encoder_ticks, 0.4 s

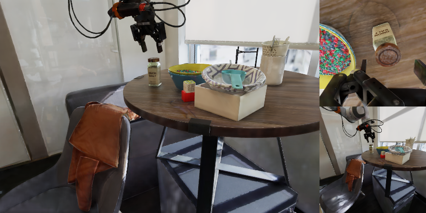R joints -47 12 37 -96 -6 120 -5, 661 -148 134, 24 -1 -97, 5 100 0, 75. Camera 70 -618 209, 74 56 -37, 59 -81 -5
1509,2180,2473,954,1983,3414,1987,75

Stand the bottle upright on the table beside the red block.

1511,2187,2469,921,1977,3464,1991,75
